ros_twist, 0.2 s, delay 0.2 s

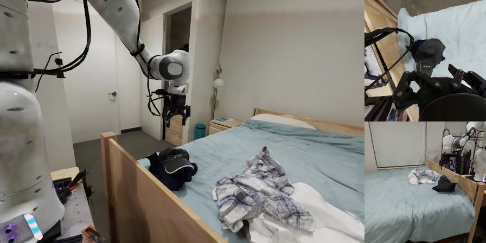R 536 44 271, 1 4 -100, 100 -10 0, 88. Camera 90 -509 487, 64 73 -26, 76 -64 7

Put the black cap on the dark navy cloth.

twist: {linear: {x: 0.000, y: -0.001, z: -0.005}, angular: {x: 0.00, y: 0.02, z: -0.01}}
gripper: {position: 0.088}
